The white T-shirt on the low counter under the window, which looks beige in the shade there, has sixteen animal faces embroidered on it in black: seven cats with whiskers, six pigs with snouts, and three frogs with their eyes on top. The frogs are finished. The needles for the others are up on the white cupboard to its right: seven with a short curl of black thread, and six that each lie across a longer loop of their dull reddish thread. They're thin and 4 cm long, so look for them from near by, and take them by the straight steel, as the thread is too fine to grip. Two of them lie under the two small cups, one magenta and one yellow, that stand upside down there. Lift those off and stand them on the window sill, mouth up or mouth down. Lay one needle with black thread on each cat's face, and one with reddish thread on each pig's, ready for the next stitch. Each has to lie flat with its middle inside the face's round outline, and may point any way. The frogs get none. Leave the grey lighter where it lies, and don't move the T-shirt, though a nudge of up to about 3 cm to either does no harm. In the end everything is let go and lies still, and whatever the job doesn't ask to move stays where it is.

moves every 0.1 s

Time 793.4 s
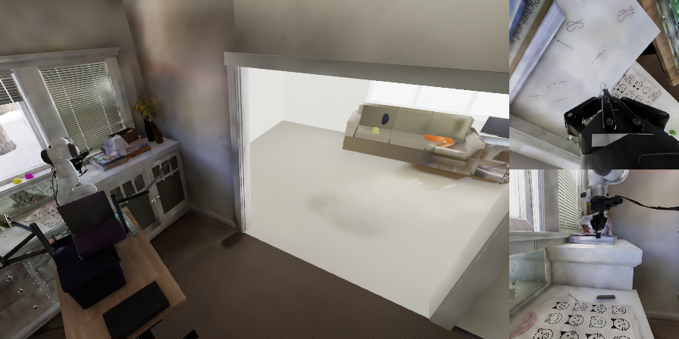C532 R088806723502600497512497401001e151703631

R466522415503499502500
R469536418504500502500
R473553427503500503500
R476565434503501503500
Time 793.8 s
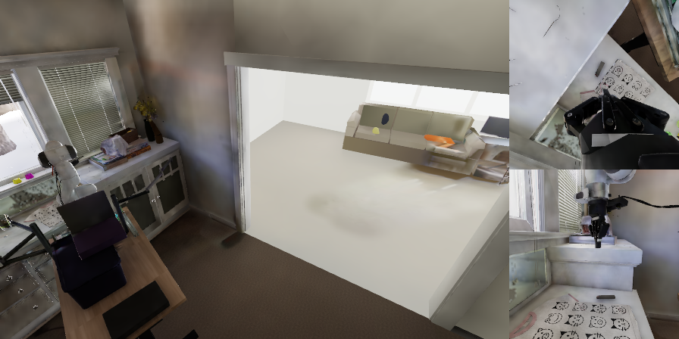C532 R078816699503600499513499401001e153702623

R477571440502501503500
R476574442501501503500
R474575444501501503500
R471576445501501503500
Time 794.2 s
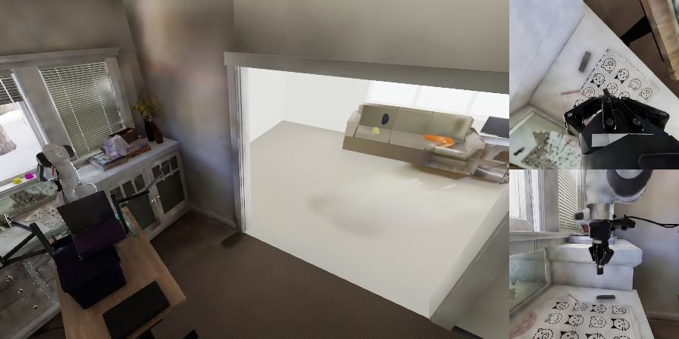C532 R072838680502600500513500401001e148703624

R474574454
R477573462
R483563477
R487554487
